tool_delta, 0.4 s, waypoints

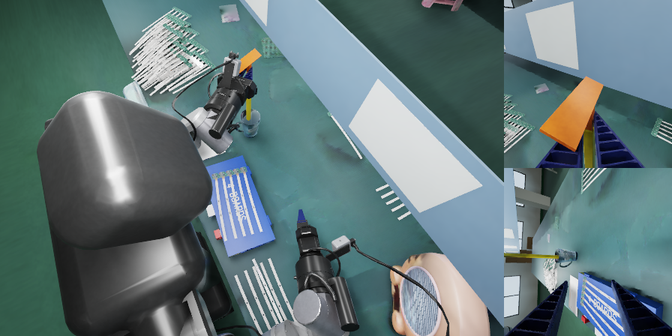R 154 748 178, 9 49 87, 27 83 -49, 61. L -11 591 628, 38 7 92, 92 1 -38, 14. Camera 969, 0 91 42, 100 0 0

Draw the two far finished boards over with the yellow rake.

R490476499511495513499 L541501525500497493486
